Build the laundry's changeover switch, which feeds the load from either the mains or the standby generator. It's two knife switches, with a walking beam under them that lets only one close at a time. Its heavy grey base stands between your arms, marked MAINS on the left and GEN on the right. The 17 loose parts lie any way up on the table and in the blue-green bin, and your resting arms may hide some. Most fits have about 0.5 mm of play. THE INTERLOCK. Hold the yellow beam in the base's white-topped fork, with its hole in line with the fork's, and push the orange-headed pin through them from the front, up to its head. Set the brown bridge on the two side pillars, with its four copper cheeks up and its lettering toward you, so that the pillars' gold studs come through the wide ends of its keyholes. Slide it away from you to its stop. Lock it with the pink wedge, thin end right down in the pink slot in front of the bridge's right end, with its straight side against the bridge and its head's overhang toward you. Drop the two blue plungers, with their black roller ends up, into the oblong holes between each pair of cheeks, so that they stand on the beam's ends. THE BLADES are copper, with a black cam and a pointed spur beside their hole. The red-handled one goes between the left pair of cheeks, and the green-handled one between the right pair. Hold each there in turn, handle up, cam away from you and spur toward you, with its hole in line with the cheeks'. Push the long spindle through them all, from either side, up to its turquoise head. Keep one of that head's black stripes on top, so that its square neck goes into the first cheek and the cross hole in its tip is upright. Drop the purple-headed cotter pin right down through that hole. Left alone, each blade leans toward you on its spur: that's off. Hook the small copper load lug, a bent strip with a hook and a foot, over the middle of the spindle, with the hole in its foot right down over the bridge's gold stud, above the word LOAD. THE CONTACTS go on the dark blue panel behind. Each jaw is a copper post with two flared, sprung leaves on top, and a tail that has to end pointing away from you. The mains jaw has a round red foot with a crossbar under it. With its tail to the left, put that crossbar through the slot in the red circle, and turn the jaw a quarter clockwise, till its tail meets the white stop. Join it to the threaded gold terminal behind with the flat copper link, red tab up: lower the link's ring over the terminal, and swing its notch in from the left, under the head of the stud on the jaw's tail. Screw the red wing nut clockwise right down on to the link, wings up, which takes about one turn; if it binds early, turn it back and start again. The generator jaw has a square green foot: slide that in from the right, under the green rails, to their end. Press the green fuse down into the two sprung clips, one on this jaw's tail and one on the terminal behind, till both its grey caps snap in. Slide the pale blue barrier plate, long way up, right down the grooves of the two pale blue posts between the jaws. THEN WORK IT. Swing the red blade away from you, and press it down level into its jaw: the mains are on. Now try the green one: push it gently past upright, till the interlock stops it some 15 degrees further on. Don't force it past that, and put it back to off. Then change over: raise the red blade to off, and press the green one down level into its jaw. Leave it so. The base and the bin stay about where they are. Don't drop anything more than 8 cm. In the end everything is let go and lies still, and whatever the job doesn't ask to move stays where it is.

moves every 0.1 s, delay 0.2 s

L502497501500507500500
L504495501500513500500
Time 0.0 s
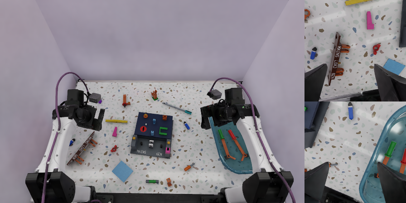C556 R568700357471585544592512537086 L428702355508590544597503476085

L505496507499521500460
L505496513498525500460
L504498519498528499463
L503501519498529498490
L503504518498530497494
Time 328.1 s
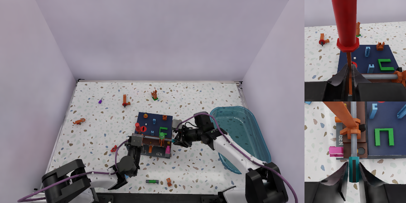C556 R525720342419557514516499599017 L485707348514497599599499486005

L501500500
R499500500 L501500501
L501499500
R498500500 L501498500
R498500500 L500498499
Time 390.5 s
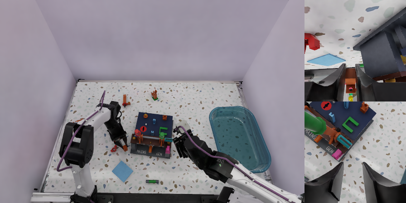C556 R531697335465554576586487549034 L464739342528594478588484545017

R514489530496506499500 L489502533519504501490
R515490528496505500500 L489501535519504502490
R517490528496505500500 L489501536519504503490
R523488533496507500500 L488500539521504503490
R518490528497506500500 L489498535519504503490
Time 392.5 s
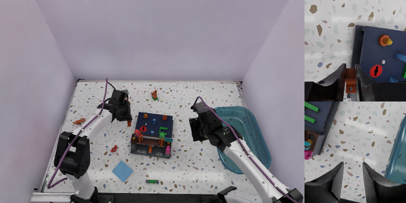C556 R552703346485579559596497528034 L471724379522582553597476496017

R494510498495498501500 L516464524525504508490
R495509499496498501500 L521457521526504506490
R497506499497499501500 L522452520528503505490
R498502499 L520452519527502505490
L522448516528502504490
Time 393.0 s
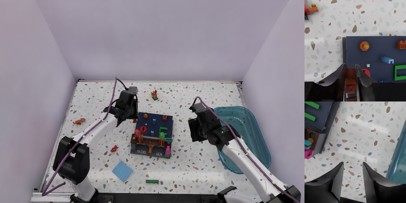C556 R550706345484582555596499529034 L480715381522571566597485484017

L522446515528501503490
L522444514529500502490
L514454514524499501490
L513453512523498500490
L513452509523498499490
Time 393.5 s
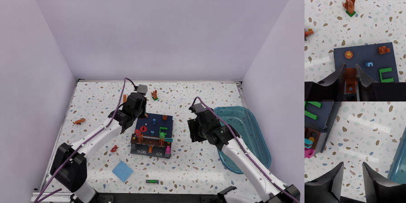C556 R550706345483582555596500529034 L491702380526556579596493473017

L516448505524498499490
L515451504522498498490
L512451504521497497490
L506456505519496497490
L505460505517496497490
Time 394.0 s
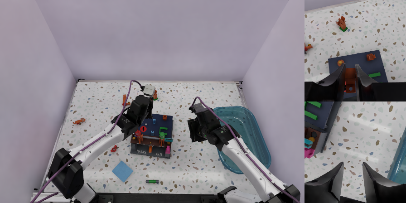C556 R550706345483582555596500529034 L498692377529543586595497469017

L505463504516496497490
L504466505515496496490
L501468506514496496490
L500470506513496496490
L500470506512496497490
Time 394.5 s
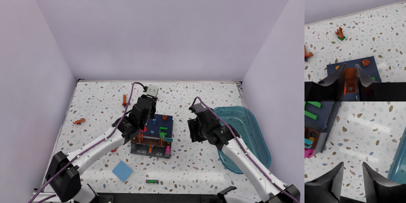C556 R550706345483582555596500529034 L501685375530534589595499468017

L501471506512496497490
L501471505511496497490
L500472506511496496490
L498473507510496496490
L498474509510496496490
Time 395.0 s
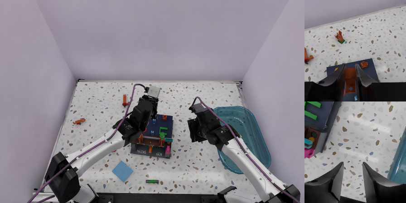C556 R550706345483582555596500529034 L503683374530531590595501468017

L497476509509496496490
L497477509509496496490
L498478509509496496490
L498479508508497496490
L499482506507498496490
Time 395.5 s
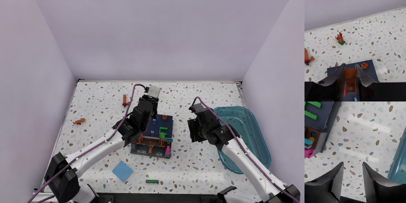C556 R550706345483582555596500529034 L502681375529528591595501470017

L500487504505499497490
L500492502503499498490
L500498501
hold
L501503500
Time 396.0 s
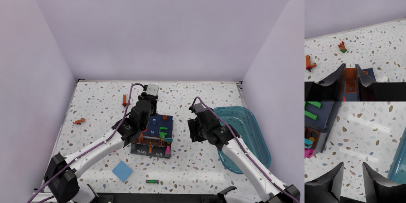C556 R550706345483582555596500529034 L502676377528521594596500472017

L501504499
L501504499
L501504499
L501503499
L501503499
L501503499
L500503500
L500503500
L500503499
L501503499
L501503500
L501502500
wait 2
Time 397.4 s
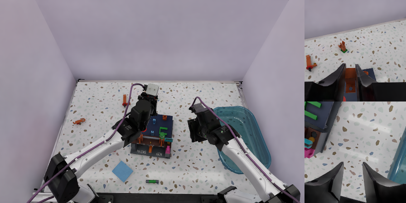C556 R550706345483582555596500529034 L502676376527521594596500472017

L508482487505500500490
L516463474511500499490
L526450460514505498490
L527438455516508495490
L522446459513510492490
L519460463510511490490
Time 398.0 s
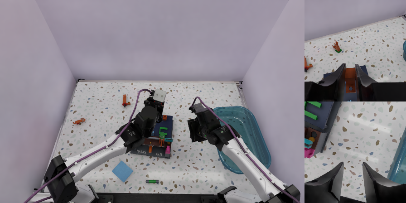C556 R550706345483582555596500529034 L512670365535516592593503464017

L517474469507512491490
L517491467504515492490
L519501464502518492490
L518503466501517492490
L518501463501519491490
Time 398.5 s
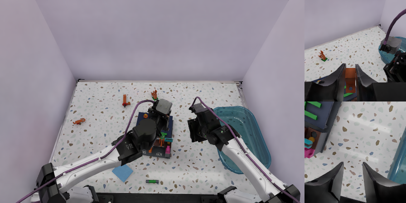C556 R550706345483582555596500529034 L519663351551507586586499449017

L517499461500519489490
L515499462500518489490
L514499459499519489490
L514500458498520489490
L512502460498519490490
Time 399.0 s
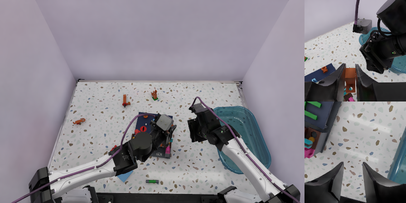C556 R550706345483582555596500529034 L524668337568505573573494432017

L507509462497517492490
L502515464497515494490
L499520465497513496490
L493524476498506500490
L488526486499500504490
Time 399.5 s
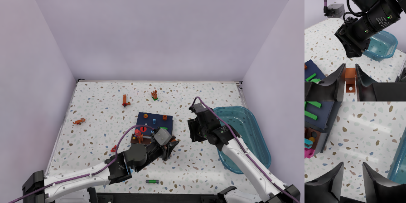C556 R550706345483582555596500529034 L525677323581507558558490419017

L483531496499495507490
L486521501500494505490
L482527506501491509490
L479531509502489512490
L476534510503489514490
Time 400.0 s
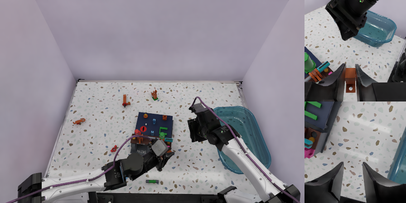C556 R550706345483582555596500529034 L521687318581514557559492419017

L471537511503488517490
L468537512504487518490
L470533510504488517490
L467534511504487517490
L463534513504485518490
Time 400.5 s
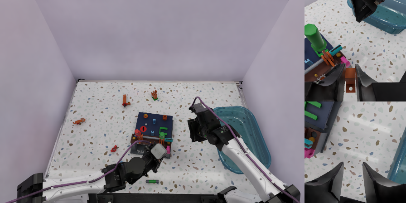C556 R550706345483582555596500529034 L512699321570526567568505427017

L465529512504486516490
L462527514504482515490
L459525516504479514490
L465519514504482511490
L466516517504479507490
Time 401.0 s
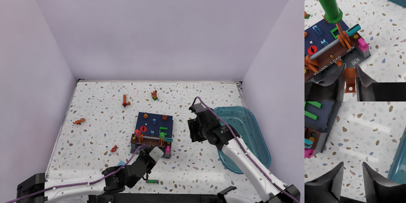C556 R550706345483582555596500529034 L502709324553534577576520438017

L467513519504476504490
L479502524505476495490
L491492528506477487490
L502477531508480479490
L508464534510481474490
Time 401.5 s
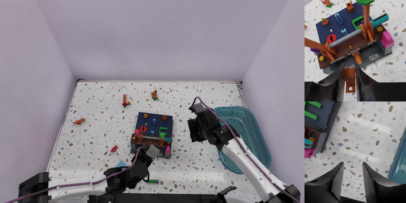C556 R550706345483582555596500529034 L494712329535532588586526456017

L510454537512482472490
L512448539514481471490
L510457539513482473490
L508470536512483477490
L504491526508487485490
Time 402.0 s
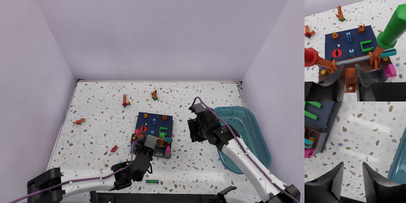C556 R550706345483582555596500529034 L498702341524514596597507475017

L502503518505491490490
L500507511504494494490
L498507508503495496490
L496511506501496499490
L494514505500497501490
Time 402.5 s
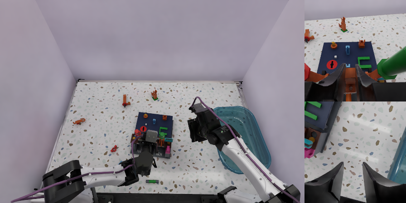C556 R550706345483582555596500529034 L501703346517507598598497483017

L493515504500497502490
L493516504499497502490
L493516504499497503490
L493515504499497503490
L493515504499497503490
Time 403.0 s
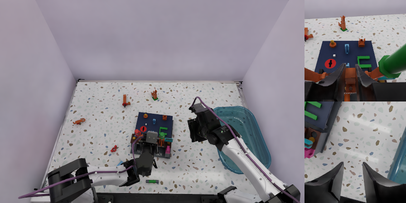C556 R550706345483582555596500529034 L501707347517507598599497483017

L493513504500497502490
L493510504500497502490
L493507504500497501490
L493505504500497501490
L493505504500497502490
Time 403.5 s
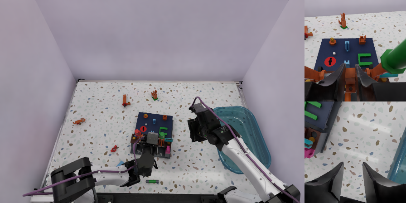C556 R550706345483582555596500529034 L501709347517508598599498483017

L493505504500497502490
L494506504500497502490
L495505502
L498503501
hold
hold
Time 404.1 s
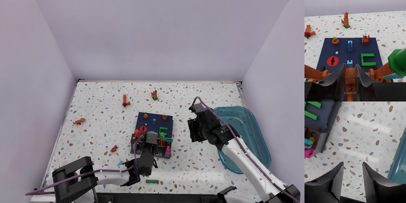C556 R550706345483582555596500529034 L499710348514508599599500486017

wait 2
L500501502
L500503504499500500490
L500505505
L501506506
L503504504
